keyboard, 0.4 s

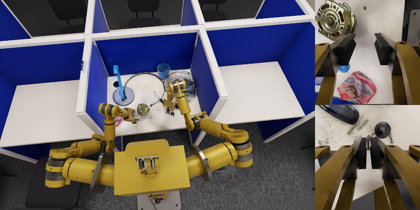R 64 1393 662, -1 100 1, 89 1 -46, 6. L -184 1301 572, 21 93 30, 13 28 -95, 33. Camera 1444, -2 89 46, 100 2 0

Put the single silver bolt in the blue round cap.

R> a78 f6 s56 e29 j3 x6 L> d7 f32 s2 k10 q18 l5 x10
